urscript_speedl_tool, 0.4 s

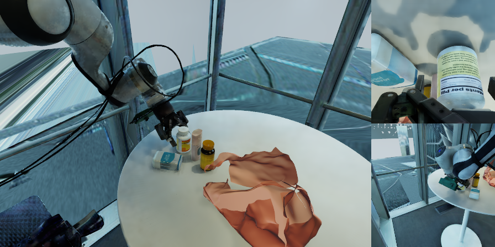R -11 500 681, 52 76 -38, 58 1 82, 84. Camera 544, 0 53 85, 100 0 0

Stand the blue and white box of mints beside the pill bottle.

speedl(in_tool([0.013, -0.002, -0.099, 0.00, 0.00, 0.00]), a=5)
rq_move(10)
